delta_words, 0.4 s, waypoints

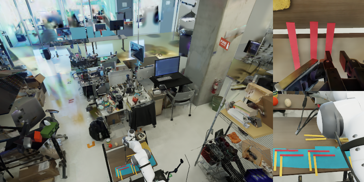R -110 1885 1421, -14 94 31, -93 -1 -37, 22. Camera 2040, 0 57 82, 100 0 0

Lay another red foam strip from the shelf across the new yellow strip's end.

R right 6 down 14 away 6 cw 1 tipright 1 open 1
